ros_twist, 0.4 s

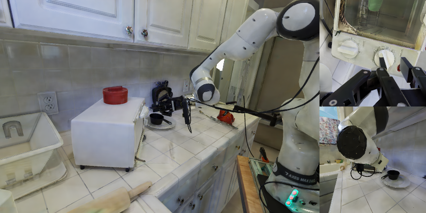R 625 -107 159, 91 32 -26, 18 26 95, 29. Camera 348 647 435, 29 -90 -31, -94 -33 6

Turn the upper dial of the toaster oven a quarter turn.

twist: {linear: {x: 0.048, y: -0.006, z: -0.029}, angular: {x: -0.28, y: -0.29, z: 0.07}}
gripper: {position: 0.029}
